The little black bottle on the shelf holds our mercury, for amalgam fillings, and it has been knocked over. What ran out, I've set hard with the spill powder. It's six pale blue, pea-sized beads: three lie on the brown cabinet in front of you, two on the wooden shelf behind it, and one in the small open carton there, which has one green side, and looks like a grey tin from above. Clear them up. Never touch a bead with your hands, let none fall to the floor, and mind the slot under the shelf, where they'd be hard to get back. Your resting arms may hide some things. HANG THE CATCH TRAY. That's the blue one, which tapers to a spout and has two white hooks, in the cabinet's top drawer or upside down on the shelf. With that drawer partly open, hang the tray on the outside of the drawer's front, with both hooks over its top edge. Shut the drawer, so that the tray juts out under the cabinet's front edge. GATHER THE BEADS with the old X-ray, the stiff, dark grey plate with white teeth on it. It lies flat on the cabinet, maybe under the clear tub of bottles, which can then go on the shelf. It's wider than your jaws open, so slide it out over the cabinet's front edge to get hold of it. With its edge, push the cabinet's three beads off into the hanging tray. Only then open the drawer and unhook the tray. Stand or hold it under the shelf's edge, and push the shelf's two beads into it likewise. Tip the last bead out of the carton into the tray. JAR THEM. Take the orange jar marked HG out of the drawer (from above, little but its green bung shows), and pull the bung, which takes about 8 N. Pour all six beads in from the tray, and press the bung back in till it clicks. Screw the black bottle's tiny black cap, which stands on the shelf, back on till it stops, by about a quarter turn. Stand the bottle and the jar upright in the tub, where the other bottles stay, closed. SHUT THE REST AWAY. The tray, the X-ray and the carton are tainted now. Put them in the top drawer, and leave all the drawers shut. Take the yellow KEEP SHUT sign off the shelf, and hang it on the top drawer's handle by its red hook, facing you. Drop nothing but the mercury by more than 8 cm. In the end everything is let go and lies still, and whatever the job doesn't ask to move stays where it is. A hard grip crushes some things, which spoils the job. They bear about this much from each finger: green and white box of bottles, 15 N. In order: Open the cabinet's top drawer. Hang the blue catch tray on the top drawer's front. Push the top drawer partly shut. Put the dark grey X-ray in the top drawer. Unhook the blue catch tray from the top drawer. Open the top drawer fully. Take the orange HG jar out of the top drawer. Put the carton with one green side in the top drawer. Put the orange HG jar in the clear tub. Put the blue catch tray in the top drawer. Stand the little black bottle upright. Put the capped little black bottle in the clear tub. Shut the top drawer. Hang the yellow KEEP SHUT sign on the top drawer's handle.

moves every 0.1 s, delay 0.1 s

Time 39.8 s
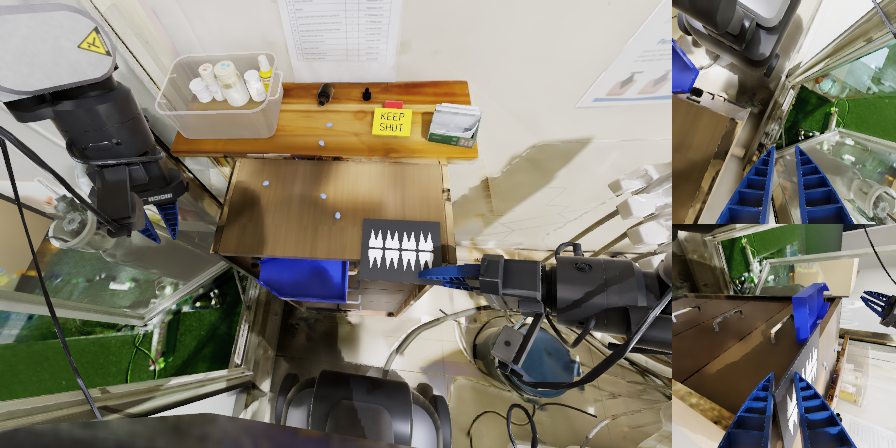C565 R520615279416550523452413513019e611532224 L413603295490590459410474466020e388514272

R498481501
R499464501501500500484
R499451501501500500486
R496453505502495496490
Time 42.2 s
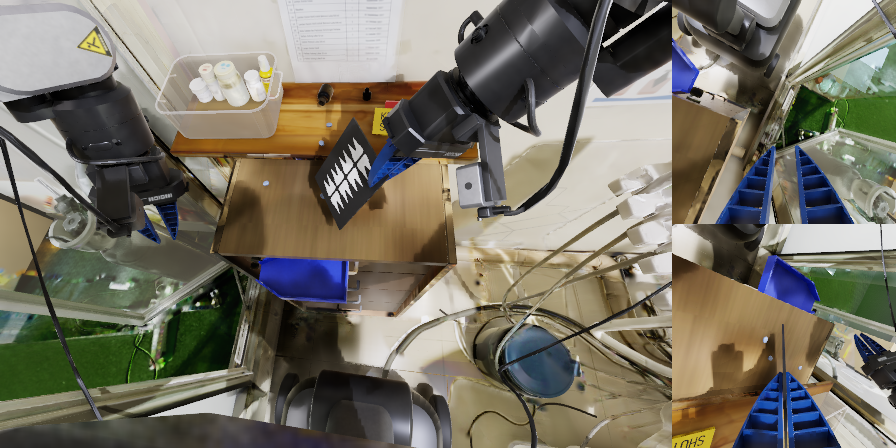C565 R499582305442581492425443467003e588519263 L413603294490590459410474466020e388514272

R495497503500497499498
R497497502
R498498500
R499498499
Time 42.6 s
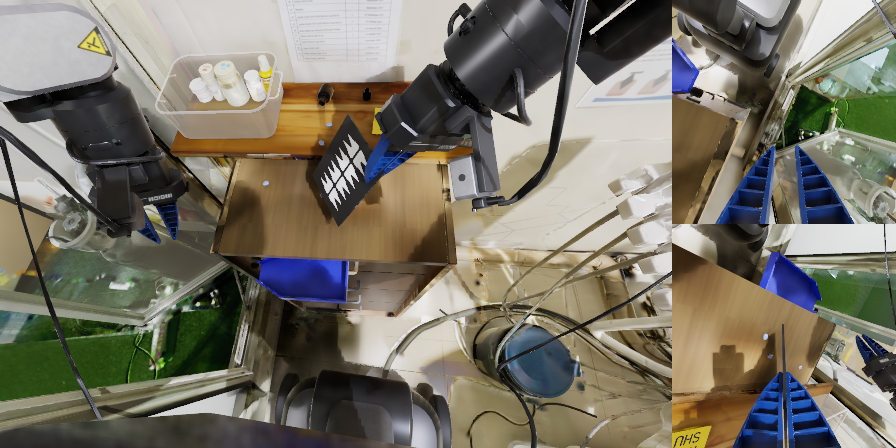C565 R498582307443582491425444465003e586519265 L413603294490590459410474466020e388514272

R499498498
R499498498
R499498498
R499498499
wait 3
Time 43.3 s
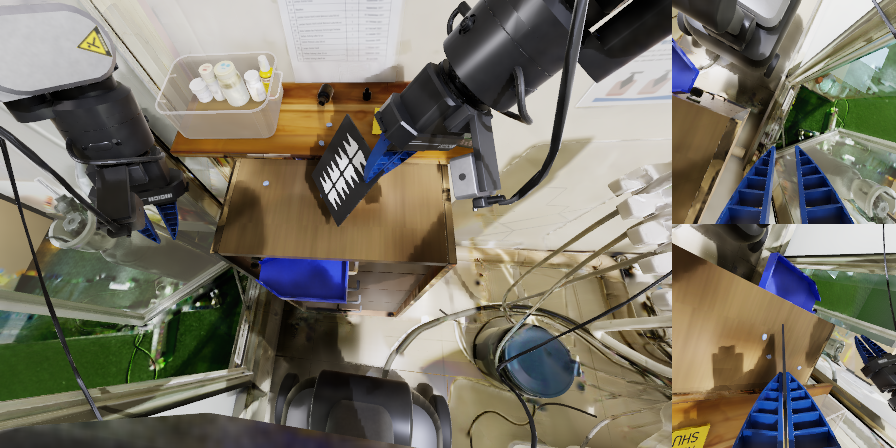C565 R498582307443582491425444464003e585518265 L413603294490590459410474466020e388514272

hold
R498500501505494496504
R496500503509488493500
R493500504510485493500
R494500505510486493500
R494500504510486493500
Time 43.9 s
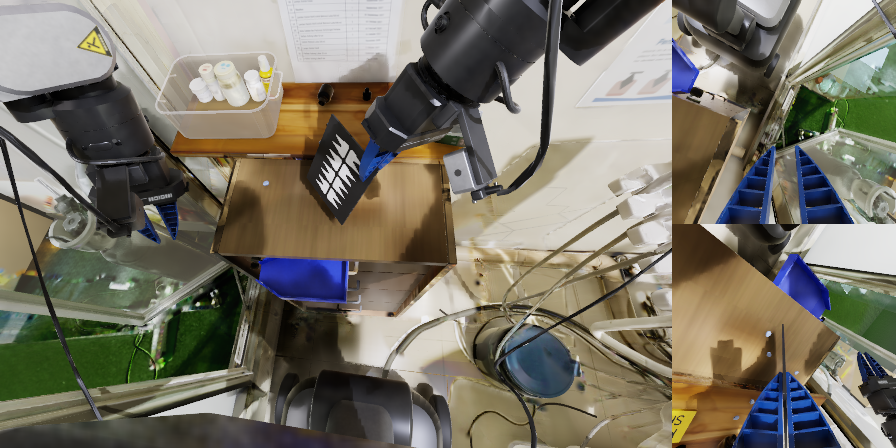C565 R496582307452587492429456446003e580516268 L413603294490590459410474466020e388514272

R494500504511486492500
R494501505510486492500
R494500504510486493500
R494500505510487493500
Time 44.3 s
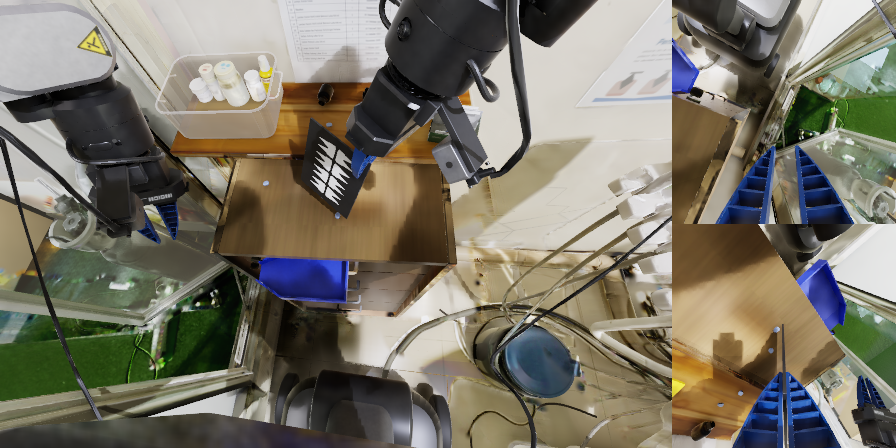C565 R494582309462592495437471428003e575514271 L413603294490590459410474466020e388514272

R495501504510486492500
R494501503510485492500
R494501503511486492500
R494500503511486493500
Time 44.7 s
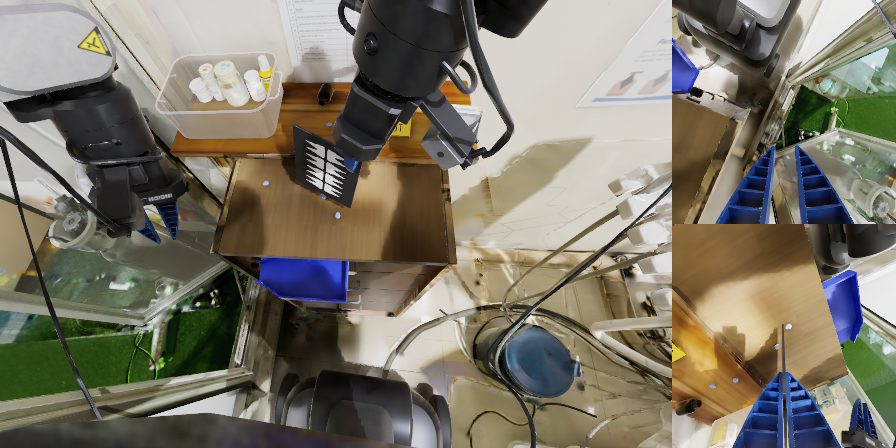C565 R492582311474597504452491413003e568511273 L413603294490590459410474466020e388514272

R494500503510485493500
R495501504510486492500
R494501503510486492500
R494501503510485492500
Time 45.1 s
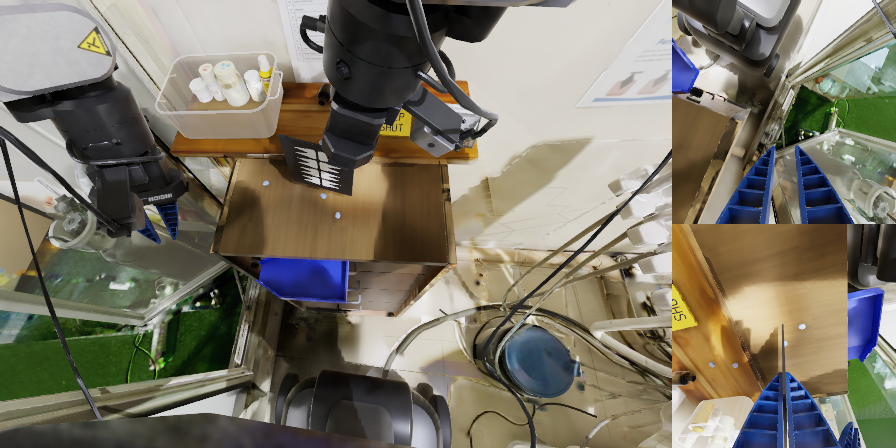C565 R489582313483597514471509405003e563508274 L413603294490590459410474466020e388514272

R494501503510485492500e487489499
R496511502508489494500e490495501
R497520502506492495500
R500522496502496497500
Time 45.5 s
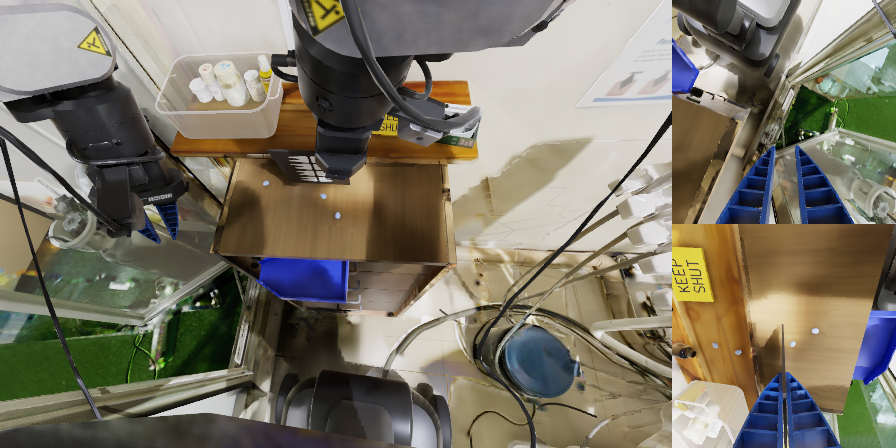C565 R487584315489596524491523403003e558506275 L413603294490590459410474466020e388514272

R500519491499499499500
R500510482496500500500
R499504473495500500500
R499501468494500500500
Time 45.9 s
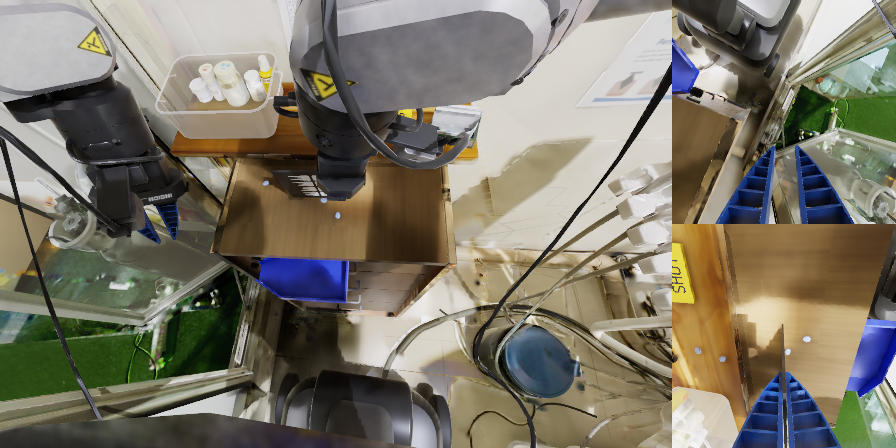C565 R487590310490597522493522403003e558507275 L413603294490590459410474466020e388514272

R500501467494500500500
R500501468494500500500
R500500468494499500500
R500500468494500500500
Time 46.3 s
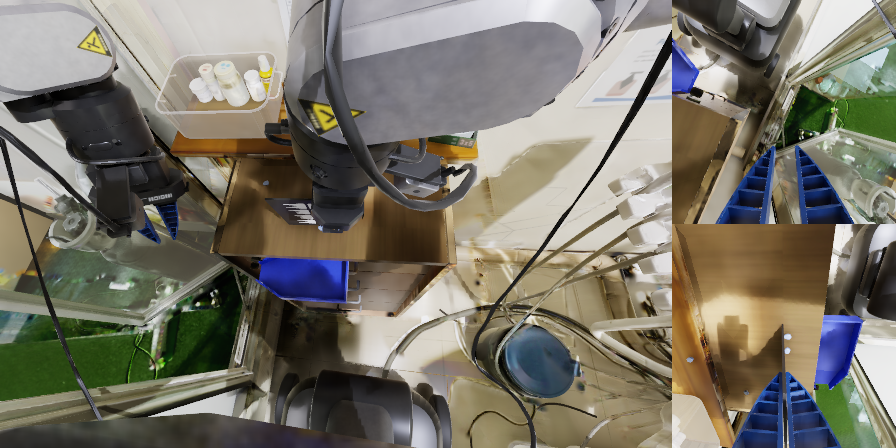C565 R485590298489598514493514401003e559506275 L413603294490590459410474466020e388514272

R500500469495500500500
R500500472496500500500
R500499475497500500500
R500499486
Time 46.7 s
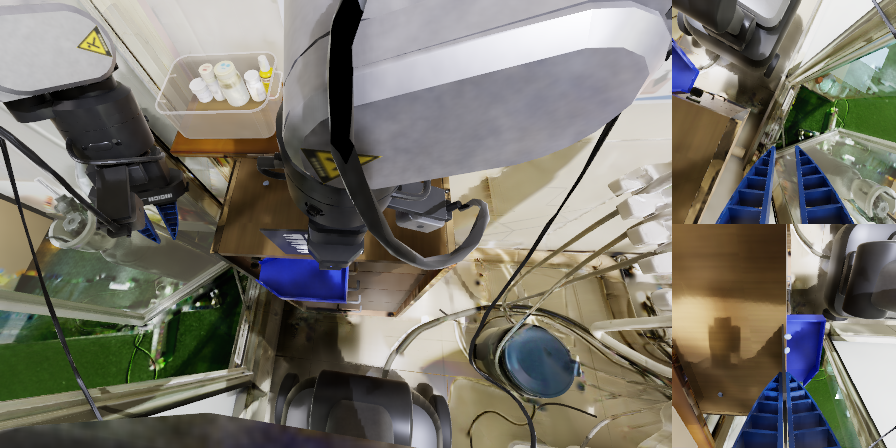C565 R485589286489599508493507401003e559505274 L413603294490590459410474466020e388514272

R499482493
R499464494
R498472499
R499490503e502500500
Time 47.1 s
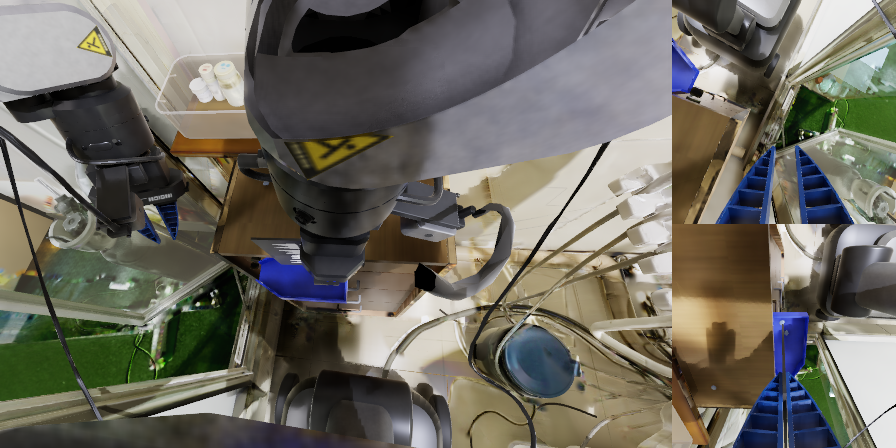C565 R485583281489599506493505400003e559501273 L413603294490590459410474466020e388514272

R501500502e502505502
hold
hold
hold
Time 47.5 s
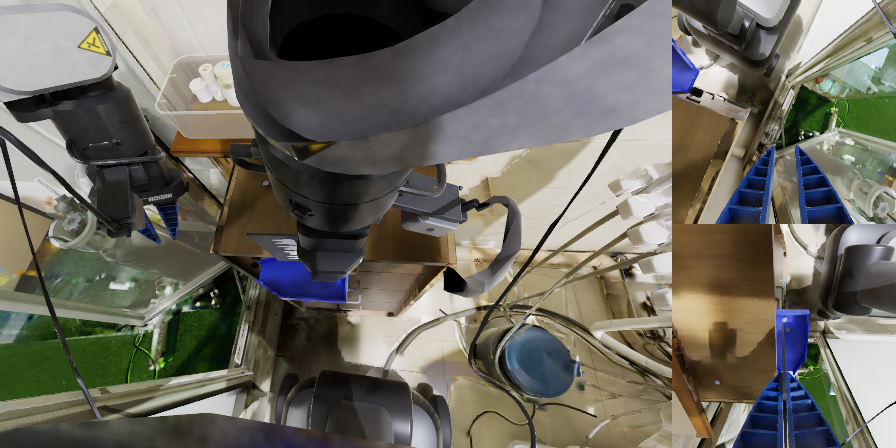C565 R485580282489599507493506400003e559502273 L413603294490590459410474466020e388514272

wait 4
R492501512501496500500
R483501524502492501500
R479502530503492501500
R487502519502495500500
R487502519502495500500
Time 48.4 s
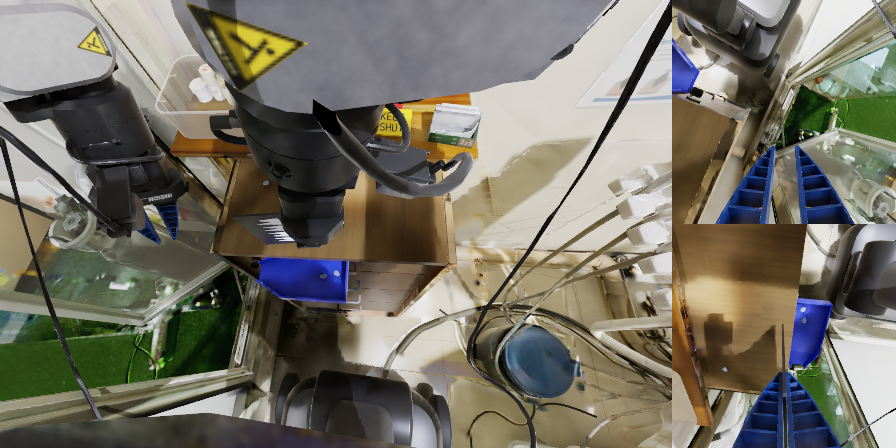C565 R479580291487599509502510400003e554504275 L413603294490590459410474466020e388514272

R482501525503492500500
R479502530503492501500
R486501519502495501500
R487502519502495501500
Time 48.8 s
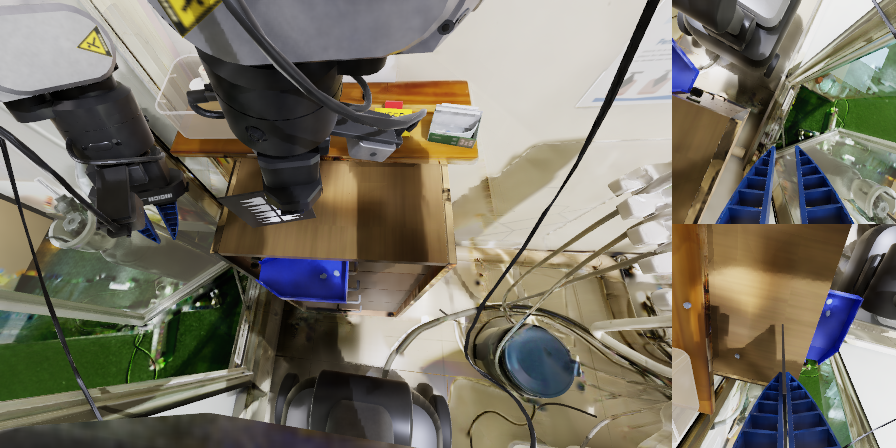C565 R472581301485598512513514402003e548507277 L413603294490590459410474466020e388514272

R482502525503492500500
R478502530503492501500e475505501
R486501519502495500500
R486500521503495500500
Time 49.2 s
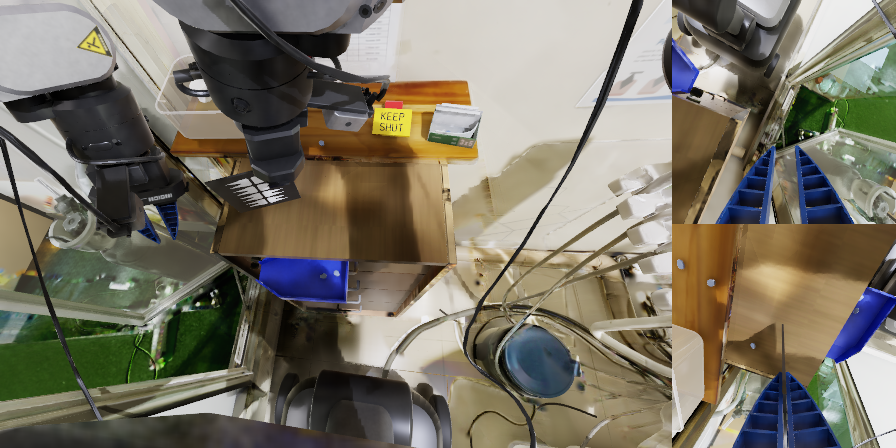C565 R466582310483598514523517404003e540509278 L413603294490590459410474466020e388514272

R481500525504492501500
R479501530504492501500
R486500519502495501500
R487508517501496501500
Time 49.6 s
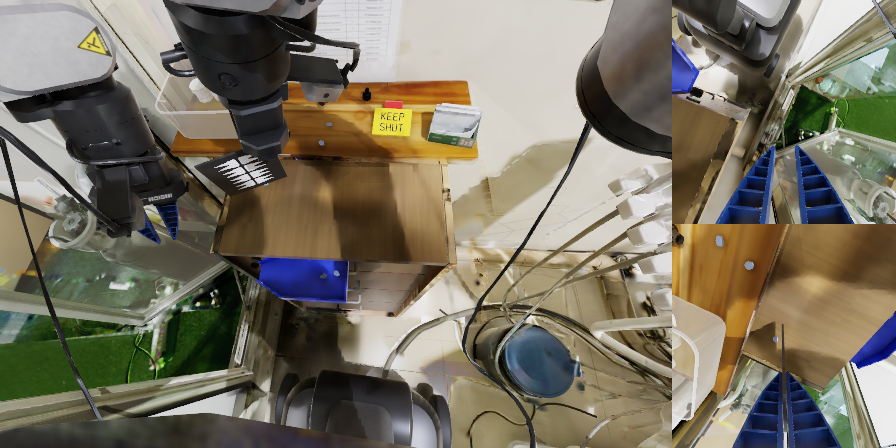C565 R459582320481597517533522408003e532512278 L413603294490590459410474466020e388514272

R484516521502494501500
R488514515502496500500
R497514504
R501516498
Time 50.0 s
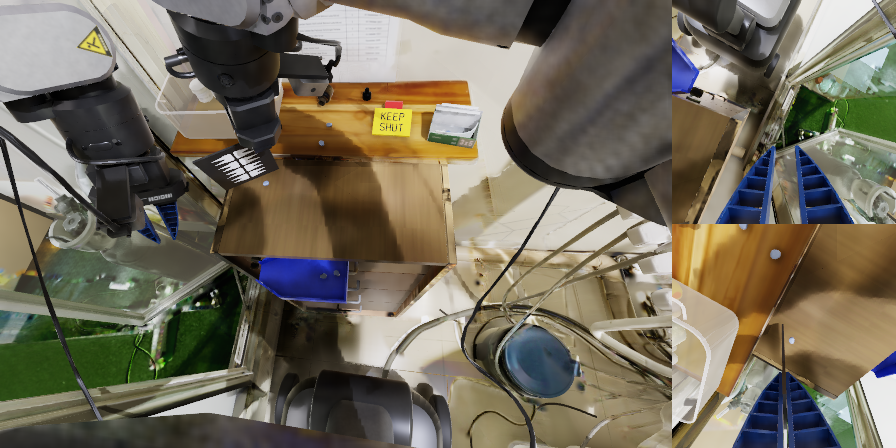C565 R455587327480596518538525411003e525517277 L413603294490590459410474466020e388514272

R507512484497500499500
R511503475496500499500
R513500470496499498500
R514501470496499498500
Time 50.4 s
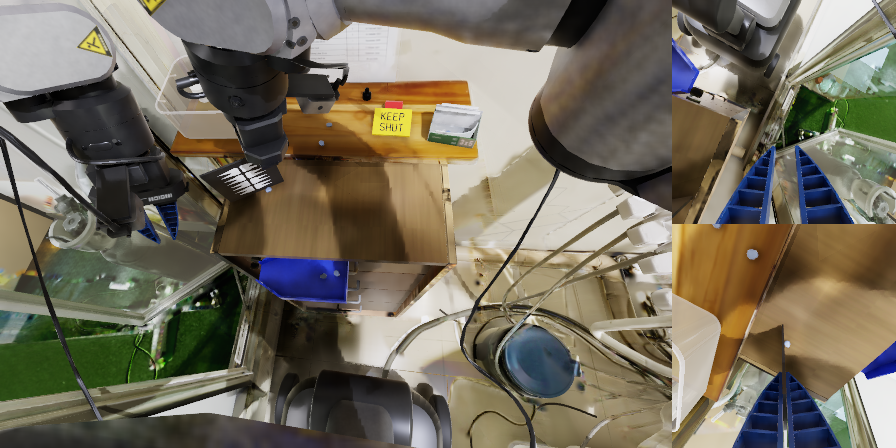C565 R457590321481597515537522410003e530516278 L413603294490590459410474466020e388514272

R514501470496499498500
R514500470496499498500
R514500469496499498500
R513500469497499498500
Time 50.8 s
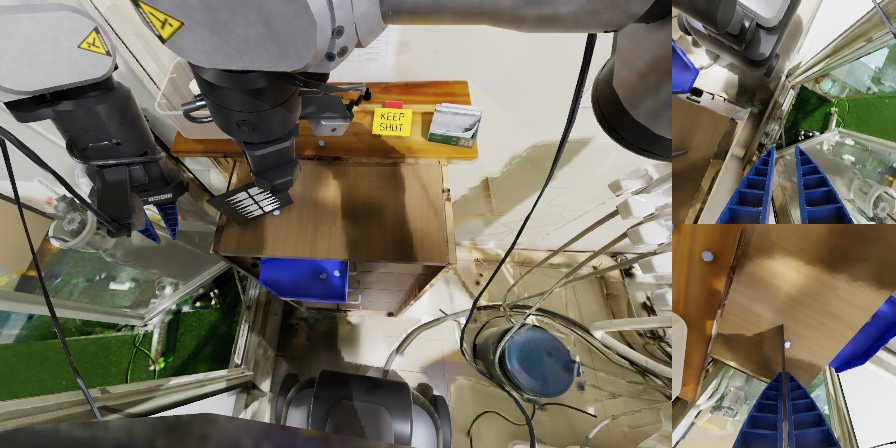C565 R462590309483598510537516409003e537514279 L413603294490590459410474466020e388514272

R513500470497499498500
R514500469496498498500
R514500469496498498500
R514500470496499498500
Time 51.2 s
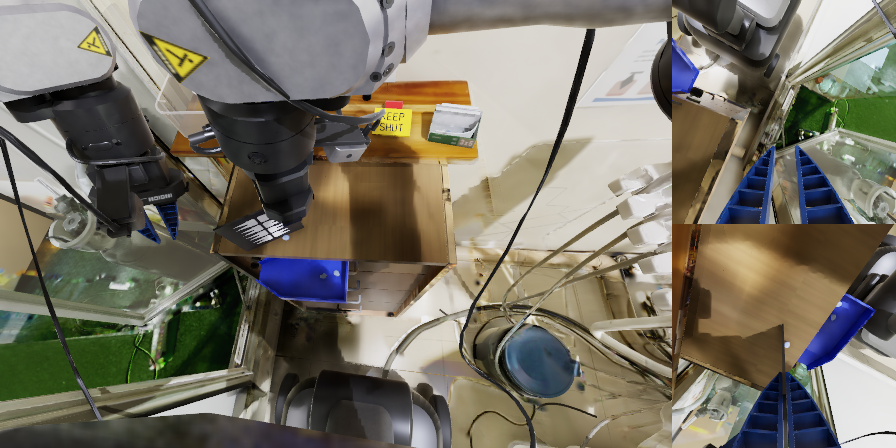C565 R467590297485599505538511408003e543511278 L413603294490590459410474466020e388514272

R512499473497499498500
R511499476498499498500e508490497
R506499485
R504481493
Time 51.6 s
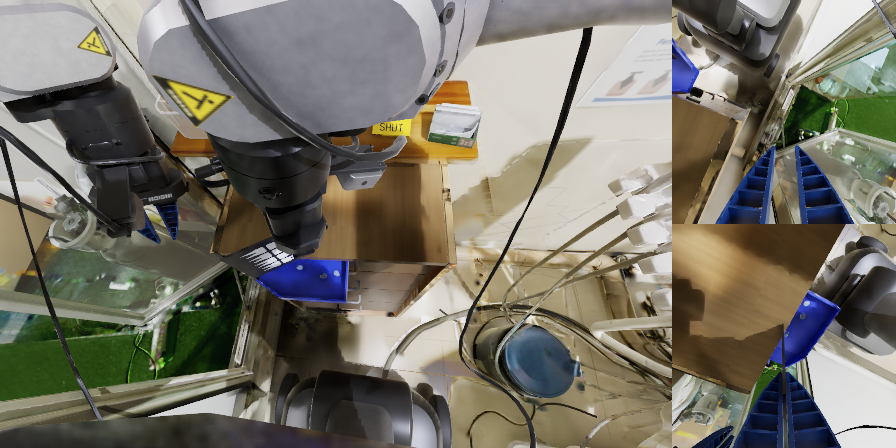C565 R471589287487599501539506408003e547509277 L413603294490590459410474466020e388514272

R503463494499500500500
R500471497
R499490502
hold
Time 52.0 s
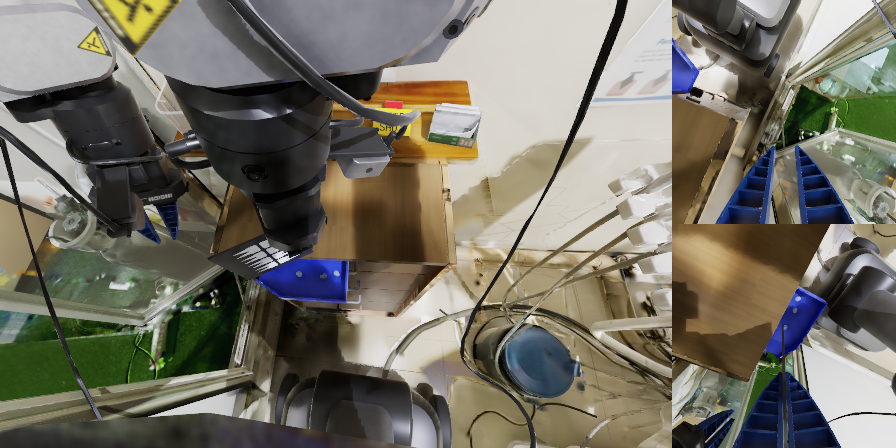C565 R472580285487599500539505408003e548504276 L413603294490590459410474466020e388514272

hold
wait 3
R513499504500503500500 L515501498501503499500
R526499508500507500500 L530502496502505498500
R532500510500509500500 L538501495503507497500
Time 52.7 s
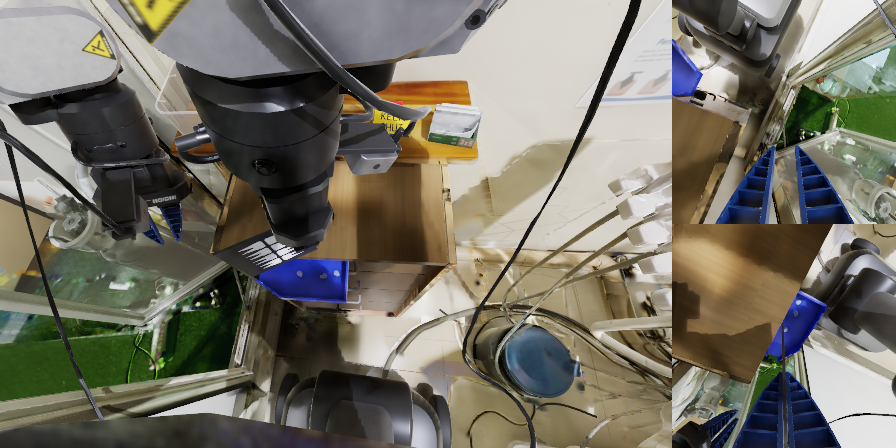C565 R475580286487599501536505407003e550504275 L416604294490591459409475467020e388514273

R522501506500506500500 L527500496503505497500
R522501506500505500500 L527500496503506497500
R527500508500507500500 L532501496503506497500
R532500510500509500500 L538501495503507497500
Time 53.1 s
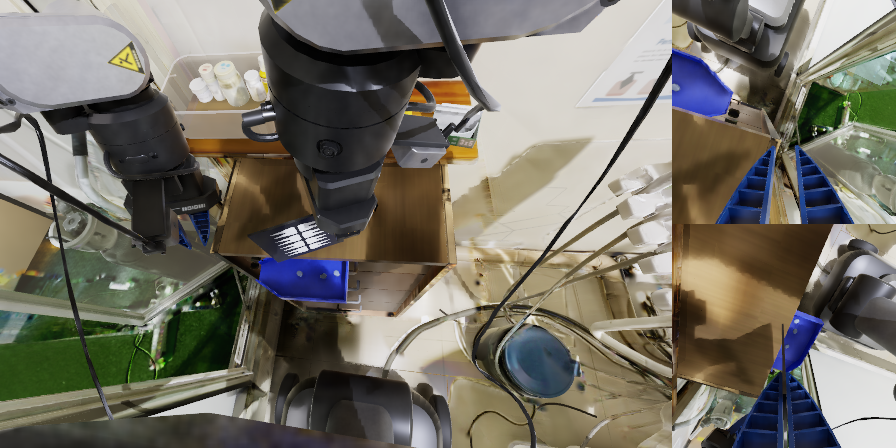C565 R486580290487599502527506404003e560504273 L429604292491593464406480473020e391514275

R522501506500506500500 L526501496502505498500
R523501506500505500500 L526501496503506497500
R527501507499507500500e521495489 L532501496504506497500
R532501510499508500500e524495487 L538501495503507497500
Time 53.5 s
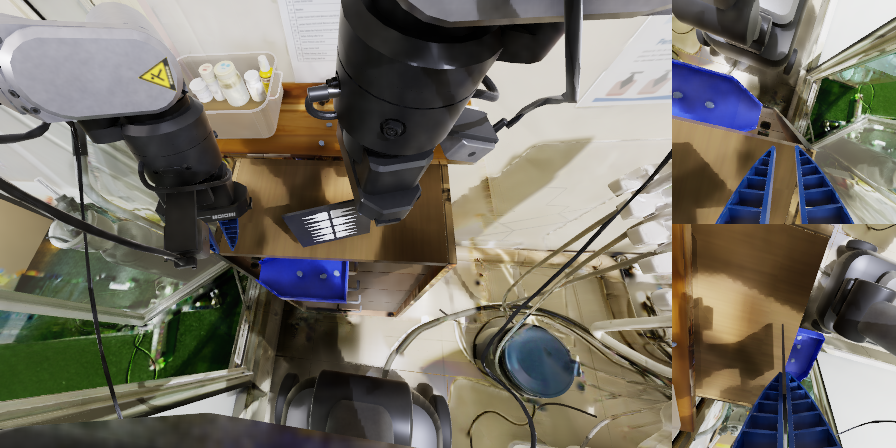C565 R496580293487599503517506402003e569503270 L441605289492594468403485480020e396513278

R522500507500505500500 L526501497502506498500
R522499506500506500500 L526501496503506497500
R527500507500507500500 L532501495504506497500
R532501509500508500500 L538501494503507497500
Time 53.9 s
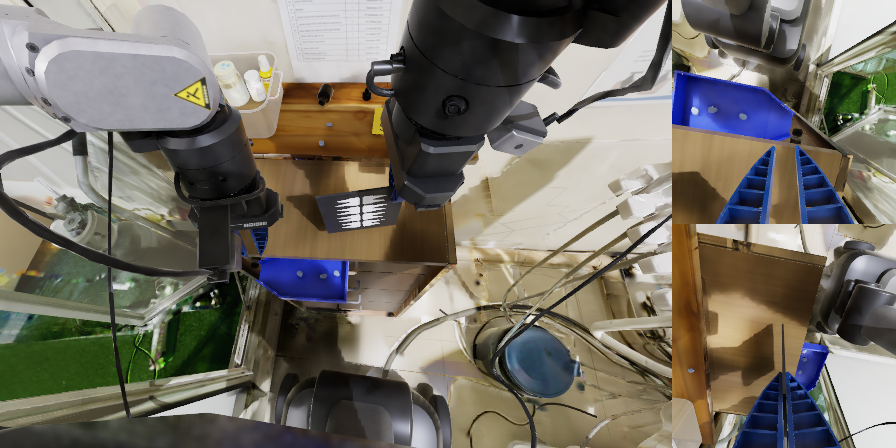C565 R507579297488599505508506400003e576502266 L453606287493596472401489487020e402513282

R522501506500506500500 L527500496502505498500
R522501506500506500500 L527501496503505497500
R527500508500507500500 L532501496504506497500
R532501509499508500500 L537501494503507497500
